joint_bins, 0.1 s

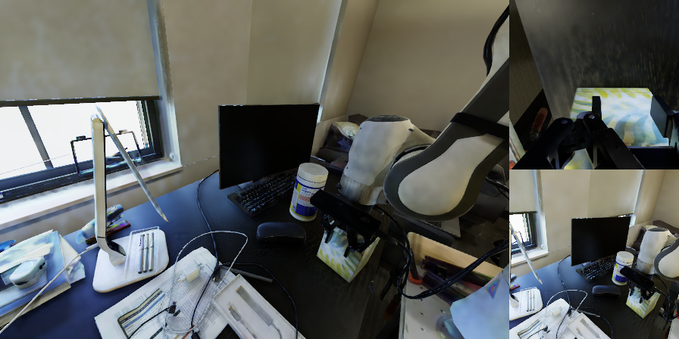R joints -13 -5 16 -171 6 166 102, 315 9 111, 0 0 -100, 97 -23 0, 51. Camera 296 463 515, 51 -73 -45, -79 -60 8

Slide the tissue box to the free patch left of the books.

125 127 123 126 127 129 117 151
